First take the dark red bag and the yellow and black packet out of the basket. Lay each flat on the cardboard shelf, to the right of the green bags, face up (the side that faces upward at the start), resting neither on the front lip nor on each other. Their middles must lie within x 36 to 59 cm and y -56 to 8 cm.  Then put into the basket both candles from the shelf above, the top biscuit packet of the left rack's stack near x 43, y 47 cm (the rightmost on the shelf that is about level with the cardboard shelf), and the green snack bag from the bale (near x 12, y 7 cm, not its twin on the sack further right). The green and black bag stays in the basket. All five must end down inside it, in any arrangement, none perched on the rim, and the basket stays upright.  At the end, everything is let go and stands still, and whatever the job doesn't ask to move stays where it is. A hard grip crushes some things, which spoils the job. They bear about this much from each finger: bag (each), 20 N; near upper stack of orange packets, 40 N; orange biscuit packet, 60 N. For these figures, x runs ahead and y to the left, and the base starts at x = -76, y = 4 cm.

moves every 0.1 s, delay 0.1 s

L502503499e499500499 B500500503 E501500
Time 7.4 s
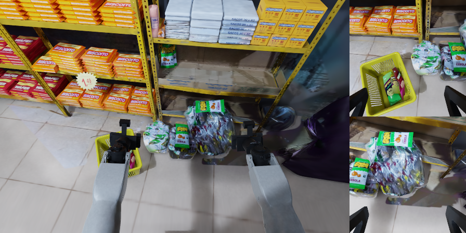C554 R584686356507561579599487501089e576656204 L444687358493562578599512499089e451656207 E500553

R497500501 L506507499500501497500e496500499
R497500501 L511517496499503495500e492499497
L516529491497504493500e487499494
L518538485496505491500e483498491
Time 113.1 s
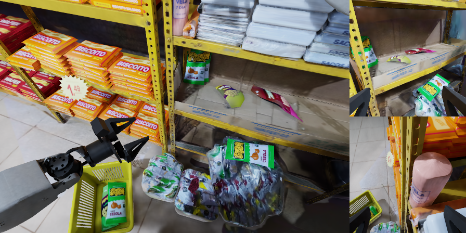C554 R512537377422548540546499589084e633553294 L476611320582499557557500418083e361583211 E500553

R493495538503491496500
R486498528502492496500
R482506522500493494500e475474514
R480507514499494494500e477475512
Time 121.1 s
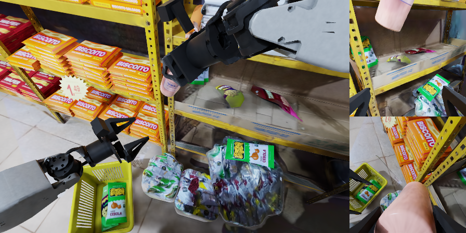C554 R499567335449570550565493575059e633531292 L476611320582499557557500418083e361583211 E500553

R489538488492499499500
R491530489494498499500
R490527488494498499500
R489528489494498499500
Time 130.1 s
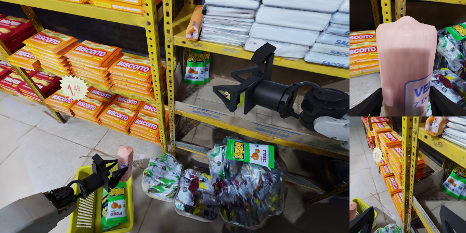C554 R532579337433528569572500569075e666561251 L449670315562538568577488437054e363588204 E500553

R527499508508503508500 L481536494489494502490
R522505506504503504500 L487528495492496502490
R520505505504502504500 L488527495492496502490
R521499506507501506500 L487530496491495501490
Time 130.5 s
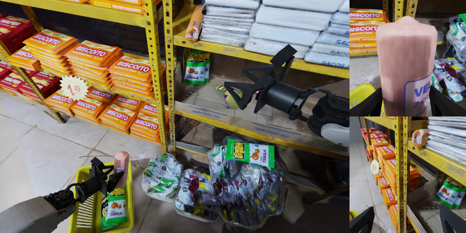C554 R534575341432513572573500568075e664561244 L436680315555549567582482445054e358590204 E500553

R526499507508502507500 L484537495489494502490
R522505507504503504500 L489527496492496502490
R510506502 L490526497492496501490
R501504500 L490529497491495501490
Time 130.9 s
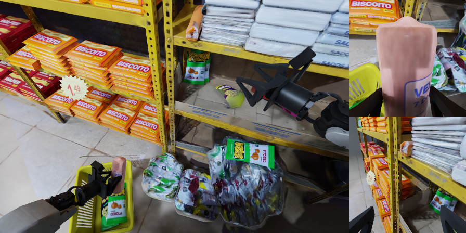C554 R542574344434503575575500566075e665561240 L432690313550558565586478453054e360593204 E500553

R498502499 L486537496489494502490
R499502499 L491528496492496501490
R499503499 L492527496492496501490
R499503499 L492530498491495501490
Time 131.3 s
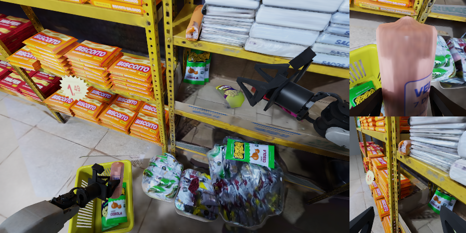C554 R548575342434503575575500566075e671562237 L433702309545566560589475462054e368599202 E500553

R500502499 L489537498489494502490
L493528497492496502490
L494528497493497501490
L495531498491496501490
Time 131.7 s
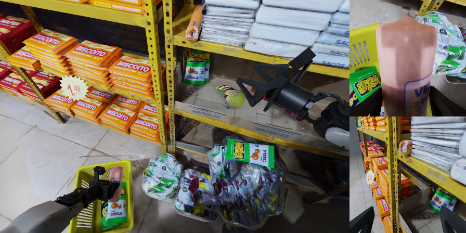C554 R548576342434503575575500566075e671562237 L430714308539574554592473471054e372605203 E500553

L489539498489494502490
L495528498492496501490
L498528497492496501490
L497533497491495501490
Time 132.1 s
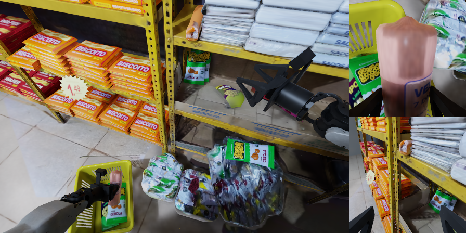C554 R548576342434503575575500566075e671562237 L427725307534581547594472480054e377612204 E500553

L492539498489494502490
L496529498492496501490
L499528498492497501490
L498533498490496501490
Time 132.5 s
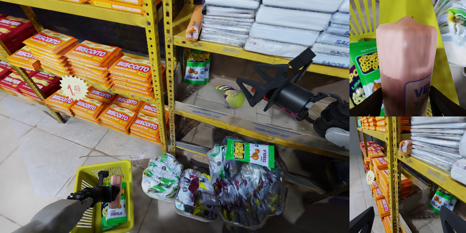C554 R548576342434503575575500566075e671562237 L425737306529587539596473490054e382619207 E500553

L492539498488494502490
L497528499493496501490
L500528498492496501490
L499533496490495501490
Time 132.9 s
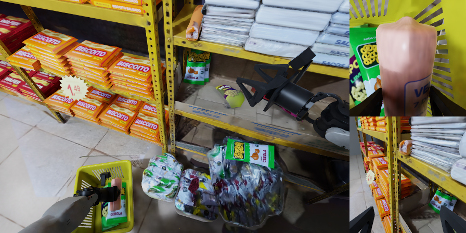C554 R548576342434503575575500566075e671562237 L423749306525592530597474500054e390627212 E500553

L493539497488494503490
L499526498492497501490
L503523498491496501490
L504525498490495501490
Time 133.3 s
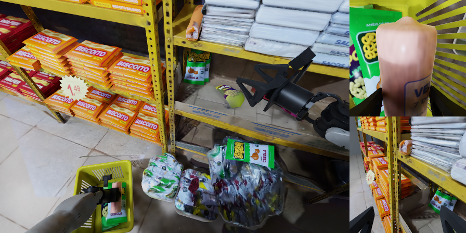C554 R548576342434503575575500566075e671562237 L421760304520596520597478509054e397633217 E500553

L497526498489495502490
R499502500 L503517498492497500490
L505514499496499500490
L503514498
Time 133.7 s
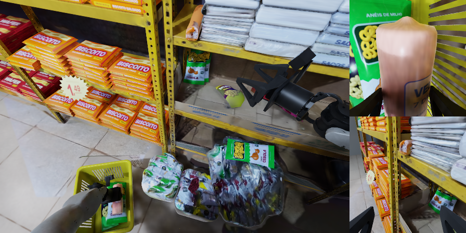C554 R548576342434503575575500566075e671562237 L420767304517598510597482517054e404637223 E500553

L501514497
L500511496
L500510497
L500509498
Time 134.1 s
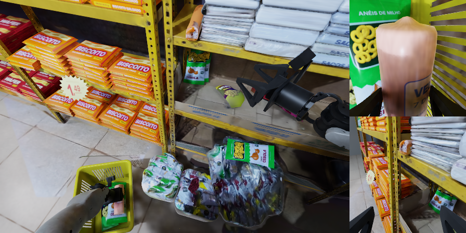C554 R548576342434503575575500566075e671562237 L421771304517598510597482518054e407638225 E500553

L501509498e503502509
L502510497e504502510
L500508499
L498504501
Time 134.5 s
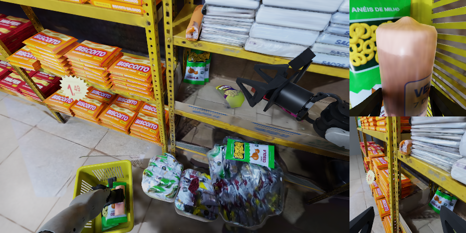C554 R548576342434503575575500566075e671562237 L422774304517598510597482517054e409639228 E500553

L498503499
L499503497498500500518
L499503496498500500518
L498503496498500500513
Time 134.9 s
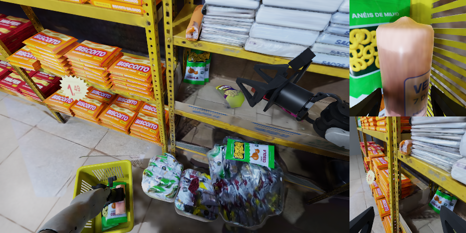C554 R548576342434503575575500566075e671562237 L421774305517598511597481518063e410639229 E500553

L498503494
L499504494
L499503497
L499502498
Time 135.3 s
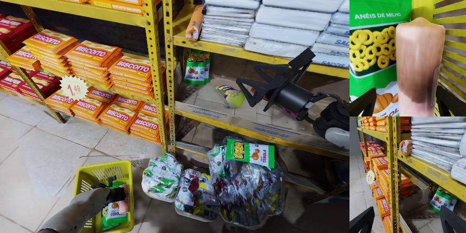C554 R548576342434503575575500566075e671562237 L421774305517598510597482518069e410639229 E500553

L501502498
L501502499
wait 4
L499488497
L498476495
L493462494502501502500
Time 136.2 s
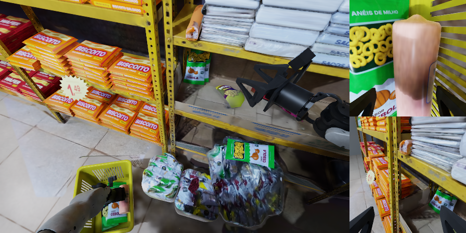C554 R548576342434503575575500566075e671562237 L423771305518598509596480518069e407638227 E500553

L481457492502500506500
L481449492503500508500
L485445494503500510500e459470476
L492442496504501510500e461468481
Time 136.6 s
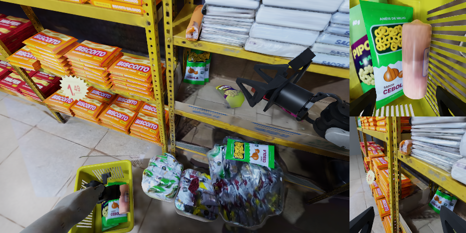C554 R548576342434503575575500566075e671562237 L418753303509599512598488519069e394630216 E500553

L492441499504501509500
L500441506504502507500
L509444506503504505500
L520447510502506502500
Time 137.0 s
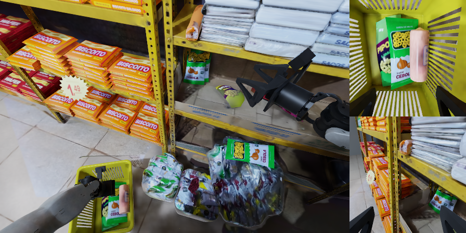C554 R548576342434503575575500566075e671562237 L417729305498598518599499517069e382619211 E500553

L528449512501506500500
L528450514501506500500e488485515
L529449517502506500500e488484520
L525445522503506501496
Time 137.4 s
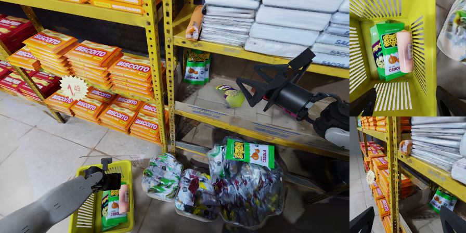C554 R548576342434503575575500566075e671562237 L429710307500599517600499509069e377613214 E500553

L522444524503506501500
L522456517502505500500e492486523
L519467511501504500500e491484524
L512471511501503501500e492484522
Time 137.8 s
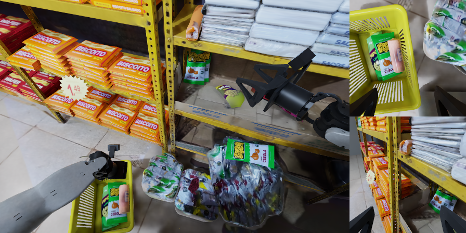C554 R548576342434503575575500566075e671562237 L441691312502598518600498500066e375608222 E500553

L506470517503502501500
L508473516503502501500
L509479508501502501500e495487517
L511482505501503500500e491479522
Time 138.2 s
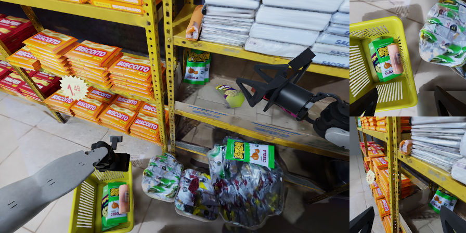C554 R548576342434503575575500566075e671562237 L443682317500598520600500498066e373604228 E500553

L507476511502502500500
L506469518504502500500e490470527
L508469516503502500500e491468528
L511470513503502500500e492468529
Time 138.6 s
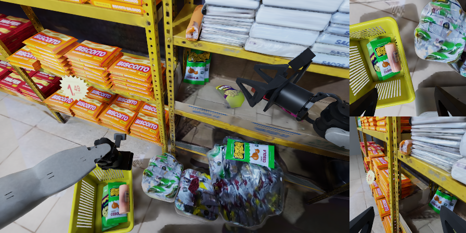C554 R548576342434503575575500566075e671562237 L447677318501598520600500494066e371597234 E500553

L512468513503502500500e493466530
L513465515503503500500e494464531
L514461517503503500500e495462533
L515457518504503500500e496459534
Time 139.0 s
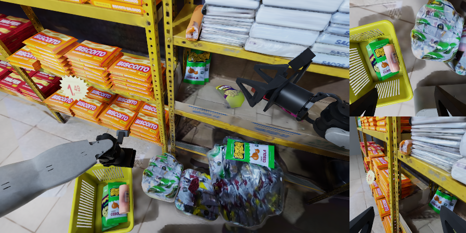C554 R548576342434503575575500566075e671562237 L450672319502598520600500492066e369591240 E500553

L517455518504503500500e497457535
L519451518504504500495e498453537
L520446520504504500495e499450538
L523440521505505500500e500446540
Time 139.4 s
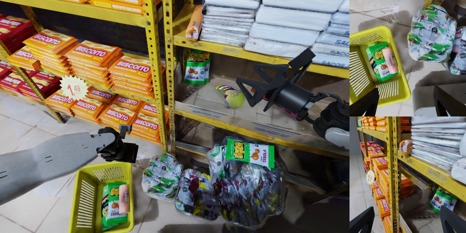C554 R548576342434503575575500566075e671562237 L453665321503598521599499489062e369584246 E500553

L525435523505505500500e502442542
L529428524506506500500e504436544
L525436521505505500500e504443538
L529429523506506500500e506438540
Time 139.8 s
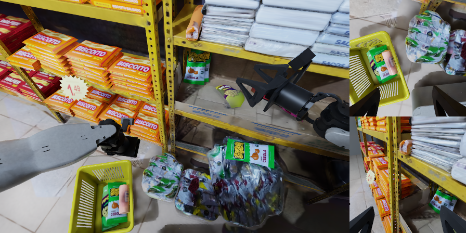C554 R548576342434503575575500566075e671562237 L457657324504597523599499487061e369577252 E500553

L533418526507507500500e509432543
L528427523506506500500e508439536
L532418525507507500500e510434537
L527428522507506500500e509443531
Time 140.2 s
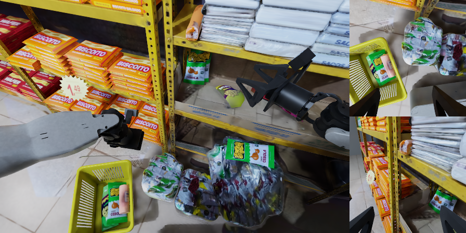C554 R548576342434503575575500566075e671562237 L461648327505597525599499484061e370569258 E500553

L529423523507506500500e511440531
L524435519507505500500e509449525
L526431520507506500500e511448524
R501496501 L527431521507506500500e512452522
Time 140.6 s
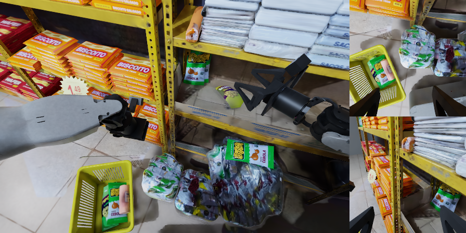C554 R547578341433504574574501567075e671562237 L467635331507596528598499480061e372559264 E500553

R501496501 L527434520507506499500e512456520
L526439518507505498500
L522446515506504499500
L522447515506504499500
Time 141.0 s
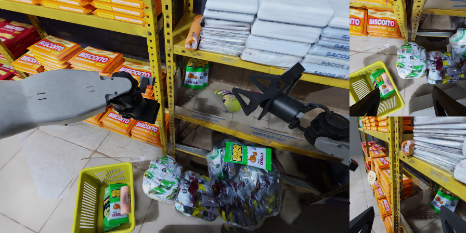C553 R546582341433503575575500567075e669561237 L477616340512592537596499471061e375549274 E500553

R500502500e498487502 L525442518508504498500e511473514
R501503500 L527442522509503497500
R500504500 L527445523509503497500
R500502500 L528447527511503496500
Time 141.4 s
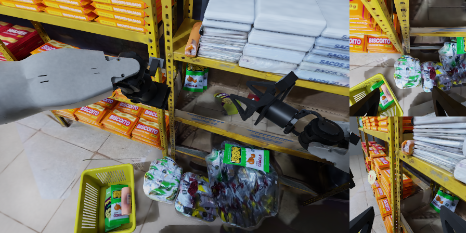C553 R545591341434503575575501566075e667567237 L484607346517588545594499466061e377551278 E500553

L529451528512502495500
R500502500 L531456532515501493500e516497517
L533461535516500492500e517503518
L533468536516500491500
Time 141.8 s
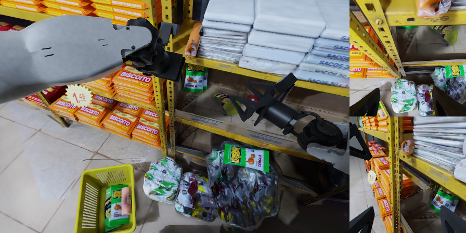C552 R548590343434503575575500566075e669566238 L499585360525575561593498464061e385546286 E500553

L533473535516500491500
L521483521510500494500
L508493506502500498500
hold
